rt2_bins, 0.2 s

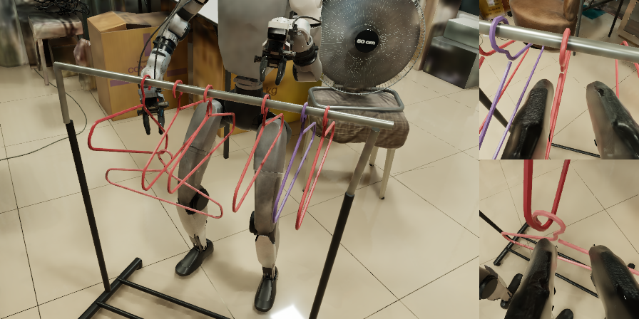R 291 -168 713, 66 48 -58, 51 -85 -13, 26. L 282 162 938, 89 23 -40, 27 -96 5, 27. Camera 1146 467 1317, -77 -33 -55, -42 91 5

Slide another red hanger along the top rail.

0 126 132 137 152 118 130 170 128 128 128 128 128 128 167
